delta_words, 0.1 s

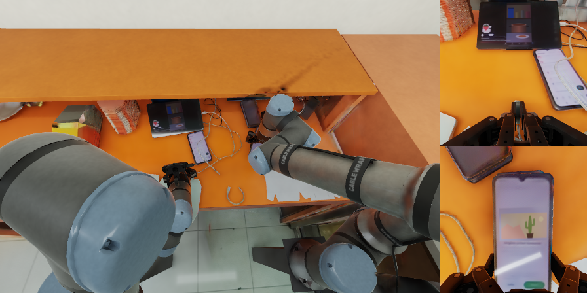R 205 724 397, 2 100 5, 95 0 -32, 80. L -149 725 296, -17 65 75, 98 0 22, 10. Camera 759, 3 87 49, 100 -3 0

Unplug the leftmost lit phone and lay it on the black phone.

R right 3 down 5 tipaway 0 close 13 L left 1 down 13 away 3 tipaway 0 close 10
